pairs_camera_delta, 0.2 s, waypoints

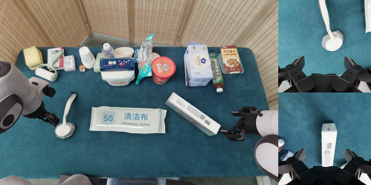R 363 123 694, -27 14 95, -62 73 -29, 85. L -376 111 688, -10 51 86, 94 34 -9, 85. Camera 849, 1 -36 -93

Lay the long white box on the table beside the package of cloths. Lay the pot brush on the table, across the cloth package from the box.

R: position x=+2 y=-18 z=-28 rotation rx=+2.8 ry=-3.3 rz=+1.6 | L: position x=+9 y=-5 z=-13 rotation rx=+1.3 ry=+2.0 rz=-0.8 grip=+1
